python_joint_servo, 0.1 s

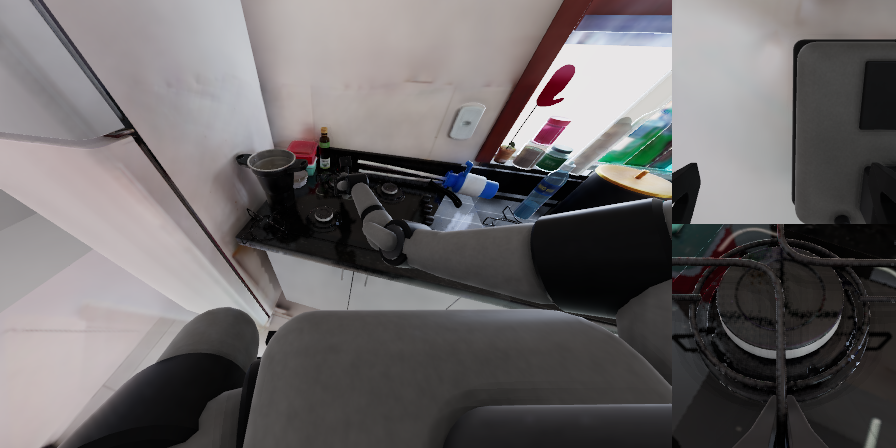R joints -26 -31 9 -54 -21 33 2, 744 15 56, 80 12 -59, 15 -99 0, 4. L joints 48 31 4 -107 14 42 0, 164 265 -324, 18 1 -98, 0 -100 -1, 89. Torso joints 696. Base. Camera 60 61 527, 70 -2 -72, -1 -100 2
right.servo_j([-0.460, -0.539, 0.149, -0.934, -0.373, 0.572, 0.034])
right.gripper.move(0.004)
left.servo_j([0.841, 0.534, 0.067, -1.865, 0.253, 0.736, 0.004])
left.gripper.move(0.089)
torso.move(0.696)
base.move(0.000, 0.000, 0.000)

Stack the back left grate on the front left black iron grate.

right.servo_j([-0.406, -0.533, 0.054, -1.120, -0.344, 0.723, 0.034])
right.gripper.move(0.000)
base.move(0.000, 0.000, -0.001)
